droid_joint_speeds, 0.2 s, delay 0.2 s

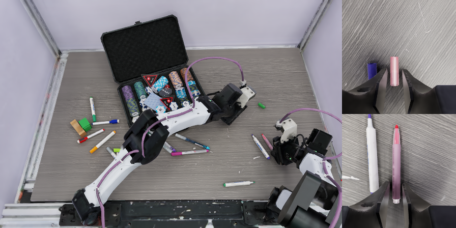R joints -34 64 18 -15 -36 -47, 216 -352 20, 65 27 -71, 39 -92 0, 20. L joints -54 147 122 -19 0 0, 371 -211 19, 41 -58 -71, -81 -58 0, 21. Camera -159 8 951, 50 2 -86, -1 -100 -3

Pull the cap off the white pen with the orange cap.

[0.21, -0.57, 0.51, -0.98, 0.08, 0.44, 0.77, 0.00, -0.14, 0.11, -0.29, 0.00, 0.00, 0.77]
